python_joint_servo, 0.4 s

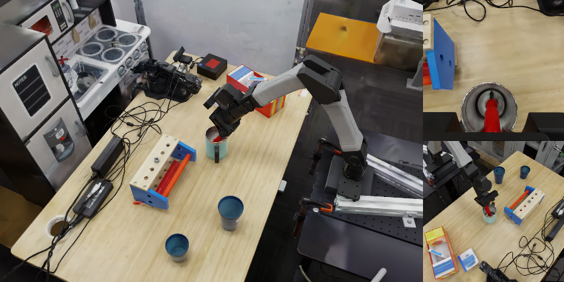R joints -3 123 77 -11 4 6, 473 -30 125, 54 -9 -83, -17 -99 -1, 27. Camera 170 835 1178, 24 -59 -77, -93 -37 -1
arm.servo_j([-0.052, 2.140, 1.345, -0.195, 0.062, 0.103])
arm.gripper.move(0.027)

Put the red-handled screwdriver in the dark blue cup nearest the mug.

arm.servo_j([-0.050, 2.154, 1.341, -0.196, 0.062, 0.105])
arm.gripper.move(0.033)
